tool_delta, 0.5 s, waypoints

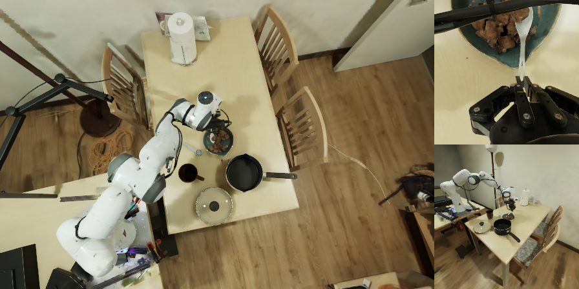R -36 1295 459, 3 100 6, -99 4 -15, 12. Camera 1368, 1 97 23, 100 -1 0

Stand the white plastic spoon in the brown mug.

R511500439496451501488
